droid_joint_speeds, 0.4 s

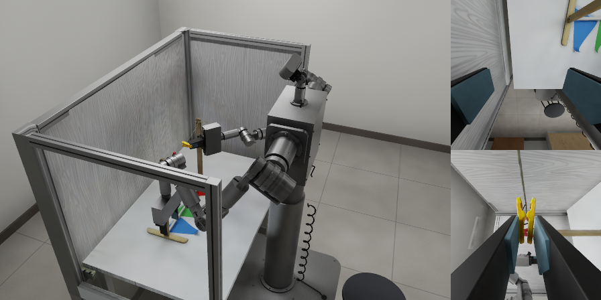R joints 117 -91 38 79 0 -7 -69, 497 -30 422, 66 75 0, 0 1 -100, 16. L joints -121 -89 106 -110 -14 139 -24, 388 410 337, 0 0 -100, 0 -100 0, 82. Camera -249 1392 1484, 31 -77 -56, -93 -37 0

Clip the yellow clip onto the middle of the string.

[0.03, 0.00, -0.01, -0.03, 0.02, 0.02, 0.01, 0.88, 0.00, 0.00, 0.00, 0.00, 0.00, 0.00, 0.00, 0.00]
